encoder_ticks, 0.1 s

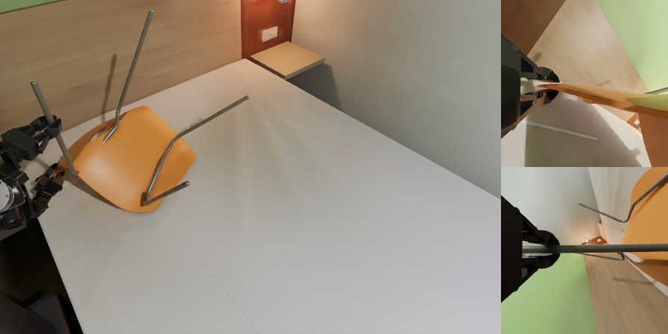R joints -119 -8 128 -121 69 60 63, 487 162 502, 87 49 -2, -44 82 37, 14. L joints 13 10 -1 -96 -19 31 53, 389 483 94, 56 83 -3, 51 -38 -77, 14. Camera 499 -760 1042, 44 51 -73, 76 -65 0
691,1953,3502,676,2832,2735,2763,14,2200,2163,2038,959,1836,2399,2646,14

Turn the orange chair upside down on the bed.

715,1966,3508,681,2904,2726,2809,0,2180,2191,2003,1033,1915,2339,2722,0
